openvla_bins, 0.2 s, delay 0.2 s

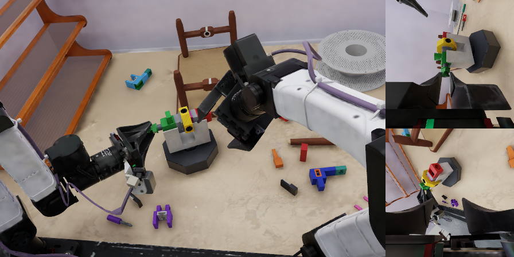R 53 2 735, -23 17 96, 77 64 7, 77. L -100 7 811, 85 -43 31, 18 78 59, 22. Camera 701, -16 -67 -73

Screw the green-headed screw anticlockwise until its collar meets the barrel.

128 128 128 128 128 128 220 130 126 128 100 137 125 0
